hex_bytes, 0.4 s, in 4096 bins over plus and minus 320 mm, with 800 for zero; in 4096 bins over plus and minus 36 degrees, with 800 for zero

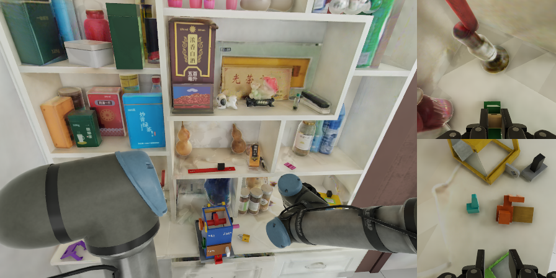R 411 745 642, 45 85 27, 47 3 -88, 29. L -260 734 719, 10 87 49, 58 35 -74, 16. Camera 817, 2 50 87, 100 -3 0

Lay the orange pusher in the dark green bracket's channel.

86C82786377680E87BA98800800800800800800FFE
